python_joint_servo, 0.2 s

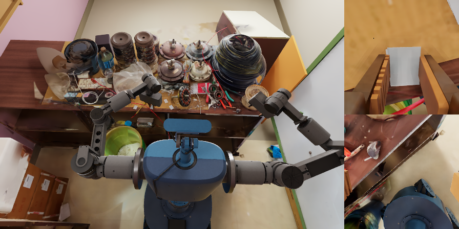R joints 32 23 -114 -86 -92 -90, 385 -409 143, 28 2 -96, -65 -74 -20, 68. L joints -14 85 -55 -92 91 -31, 464 195 15, 1 0 -100, -35 -94 0, 19. Camera -191 41 1131, 47 2 -88, 4 -100 0
right.servo_j([0.550, 0.402, -1.990, -1.506, -1.610, -1.569])
right.gripper.move(0.068)
left.servo_j([-0.239, 1.489, -0.968, -1.597, 1.590, -0.535])
left.gripper.move(0.019)

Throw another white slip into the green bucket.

left.servo_j([-0.243, 1.489, -0.969, -1.600, 1.593, -0.537])
left.gripper.move(0.000)
